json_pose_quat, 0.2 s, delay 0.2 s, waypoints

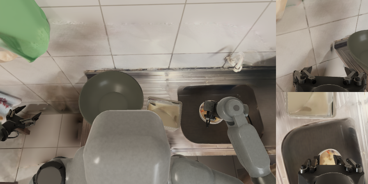R 304 -438 296, 26 -5 -96, 95 -18 27, 39. L 298 446 372, 75 -30 -59, -39 -92 -2, 89. Camera -14 -49 1293, 40 -2 -92, -2 -100 2
{"right": {"position": [0.304, -0.438, 0.296], "rotation": [0.105, 0.764, 0.630, 0.087], "gripper": 0.039}, "left": {"position": [0.298, 0.446, 0.372], "rotation": [0.081, 0.873, -0.182, 0.445], "gripper": 0.089}}

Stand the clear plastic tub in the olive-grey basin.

{"right": {"position": [0.342, -0.368, 0.282], "rotation": [0.083, 0.612, 0.780, 0.104], "gripper": 0.041}}
